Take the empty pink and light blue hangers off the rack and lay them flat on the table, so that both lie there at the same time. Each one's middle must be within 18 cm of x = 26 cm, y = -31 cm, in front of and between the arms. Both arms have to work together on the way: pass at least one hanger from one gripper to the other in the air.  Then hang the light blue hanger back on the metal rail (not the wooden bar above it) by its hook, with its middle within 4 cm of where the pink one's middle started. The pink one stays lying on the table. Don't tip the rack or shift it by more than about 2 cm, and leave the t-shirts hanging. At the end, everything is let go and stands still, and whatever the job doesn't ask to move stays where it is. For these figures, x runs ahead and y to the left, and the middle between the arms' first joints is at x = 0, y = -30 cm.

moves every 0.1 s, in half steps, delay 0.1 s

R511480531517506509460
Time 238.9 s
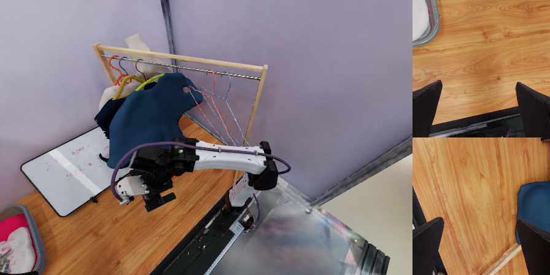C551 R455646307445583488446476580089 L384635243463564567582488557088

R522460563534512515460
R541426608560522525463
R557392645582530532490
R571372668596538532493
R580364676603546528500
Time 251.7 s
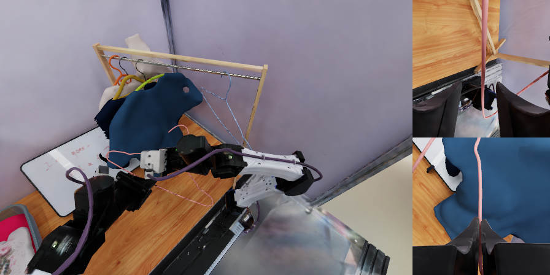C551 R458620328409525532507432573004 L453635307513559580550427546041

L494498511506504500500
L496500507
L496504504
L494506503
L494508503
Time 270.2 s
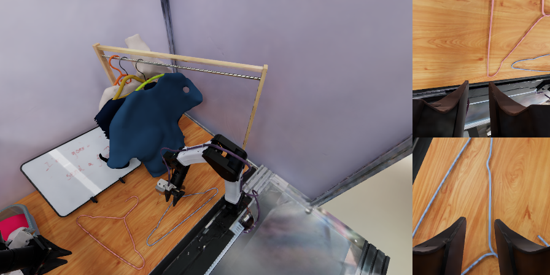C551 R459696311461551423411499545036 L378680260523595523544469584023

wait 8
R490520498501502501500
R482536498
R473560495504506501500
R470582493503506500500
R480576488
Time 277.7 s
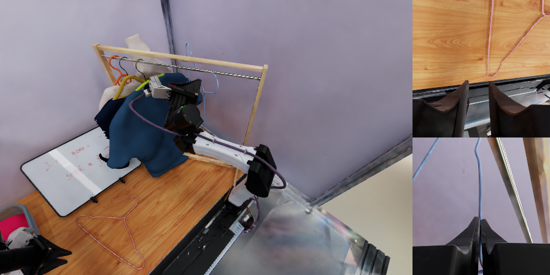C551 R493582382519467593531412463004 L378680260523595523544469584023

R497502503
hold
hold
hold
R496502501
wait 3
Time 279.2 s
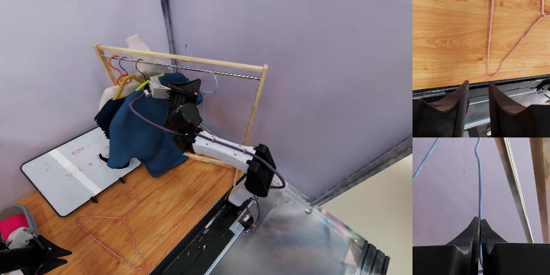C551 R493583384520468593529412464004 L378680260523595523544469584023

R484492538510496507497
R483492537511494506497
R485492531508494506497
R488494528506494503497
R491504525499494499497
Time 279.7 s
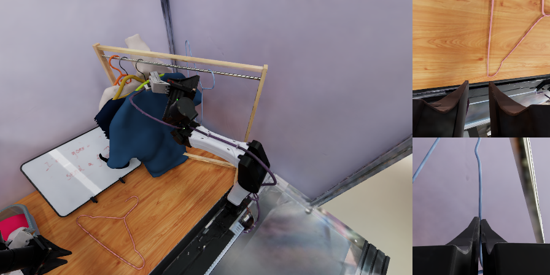C551 R491583390521466592530413461004 L378680260523595523544469584023

R491510523492494494497
R494516517486494491497
R497516511480494488497
R504518504479496487497
R511516497476496487497
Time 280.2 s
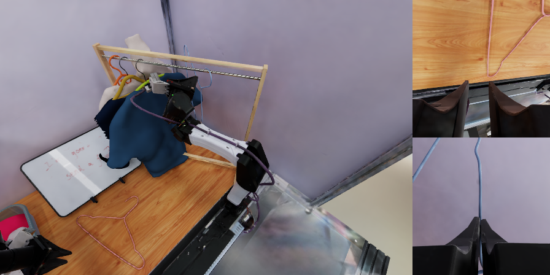C551 R489587395518473595525408469004 L378680260523595523544469584023

R520518492473498487497
R523520489472498485497
R526520486469500485497
R529522483469502485497
R531522481468504484497
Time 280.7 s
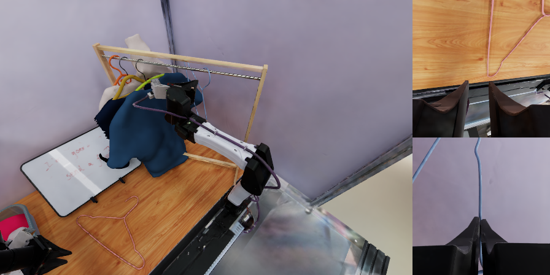C551 R490592395513488598513402486003 L378680260523595523544469584023

R536526476466504483497
R537524472466504483497
R539522471466504483497
R539518468466506483497
R539516468468506481497
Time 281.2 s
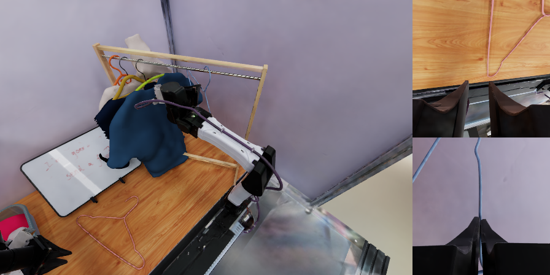C551 R493595393513507599501400507004 L378680260523595523544469584023

R534520469466506480497
R529530472466504477497
R522540476469504477497
R520544475475504480497
R516534479485504487497
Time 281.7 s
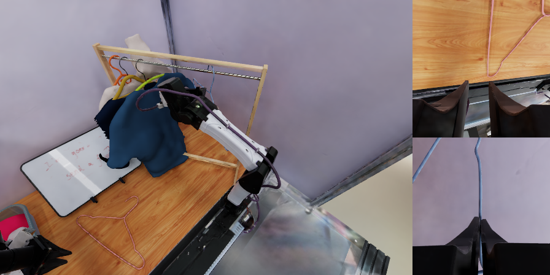C551 R498597388516523596491404525004 L378680260523595523544469584023

R509520486492502494497
R503510492
R502506493
R500506494
R500506494
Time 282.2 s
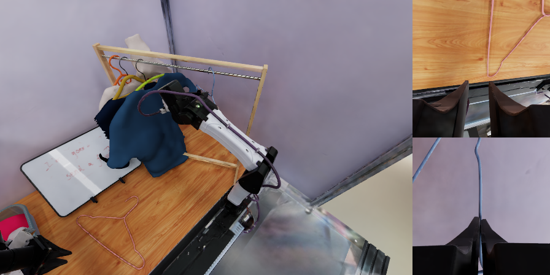C551 R500600387518528594486406530004 L378680260523595523544469584023

R500504497
R500504497
R501504499
hold
hold
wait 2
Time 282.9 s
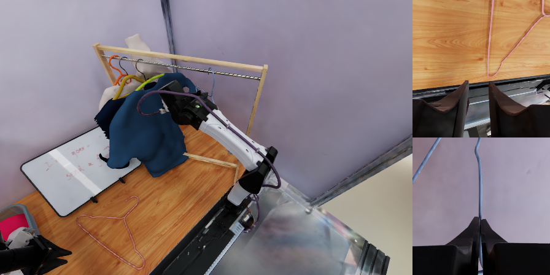C551 R500600386518528594487406530004 L378680260523595523544469584023

hold
hold
hold
hold
hold
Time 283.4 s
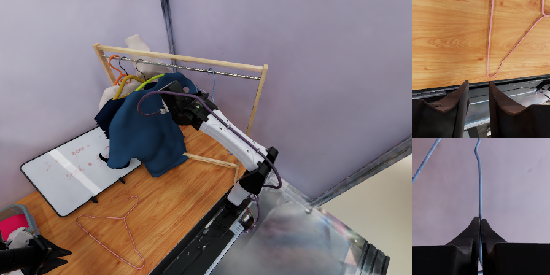C551 R500600386518528594488405530004 L378680260523595523544469584023

hold
R499500501499500499529
R497500500499500499529
R497500500500500497525
R497496500
R487492490
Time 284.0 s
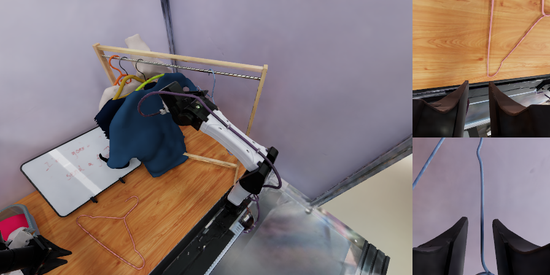C551 R500602386518529594488406531031 L378680260523595523544469584023

R479488479
R461482457503490503500
R457472441506482506500
R457460424508464514500
R462452417511452517500
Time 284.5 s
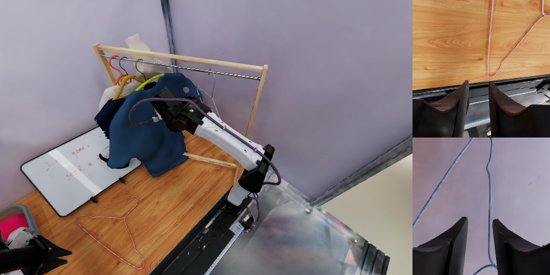C551 R491604380508532595484407533031 L378680260523595523544469584023

R470444406515436524500
R466442402517424529500
R460444410519422529500
R453444420521426524500
R460454453518450516500
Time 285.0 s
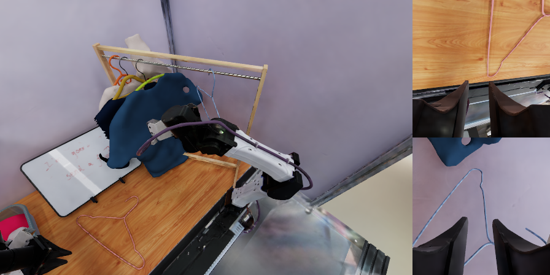C551 R486599361465525590487403522031 L378680260523595523544469584023

R466462477514472509500
R475468494511488506500
R479476498508494503500
R484480498507496502500
R487480498506496503500
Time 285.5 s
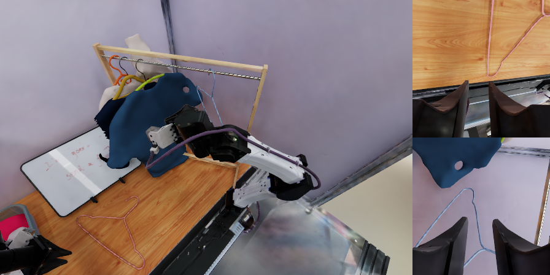C551 R482596357450519585488402515031 L378680260523595523544469584023

R490482498506496503500
R496484499
R500488500
R503492500
R503496500
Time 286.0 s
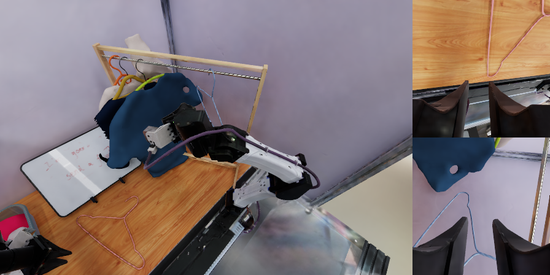C551 R480594357449517584488401513031 L378680260523595523544469584023

R504498499
R506498500
R506498500
R506498500
R506498500
R504498499
R504498499
R503498500
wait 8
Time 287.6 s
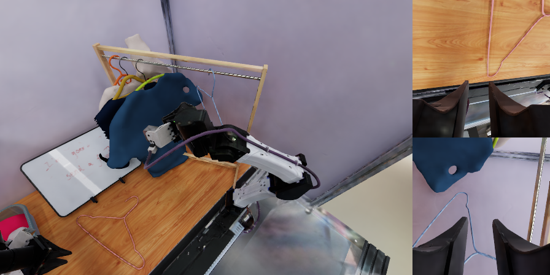C551 R481594357448516584489401512031 L378680260523595523544469584023

hold
hold
hold
hold
hold
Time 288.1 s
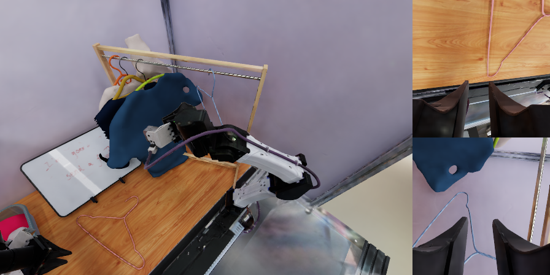C551 R481594357448516584489401512031 L378680260523595523544469584023

done
